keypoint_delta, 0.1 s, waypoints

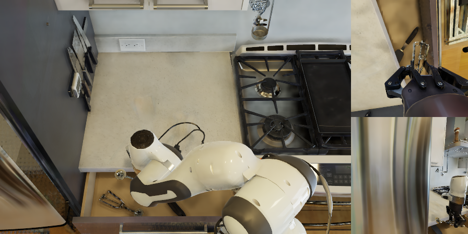R -100 1198 503, -1 100 1, -24 1 -97, 41. Camera 1245, 0 83 56, 100 0 0

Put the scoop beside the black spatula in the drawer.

R500577503492501458511500535
